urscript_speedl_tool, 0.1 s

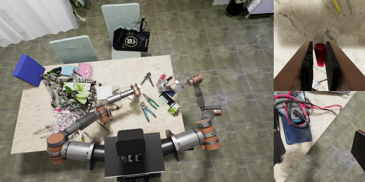R 372 1210 473, -4 96 28, 70 -17 69, 72. L -32 1309 406, 0 100 1, -57 1 -82, 12. Camera 1348, -1 94 33, 100 1 0

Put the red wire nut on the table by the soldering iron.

speedl(in_tool([0.000, 0.000, 0.000, 0.00, 0.00, 0.00]), a=5) # right
rq_move(0) # right
speedl(in_tool([0.005, -0.003, 0.055, 0.00, 0.00, 0.00]), a=5) # left
rq_move(242) # left
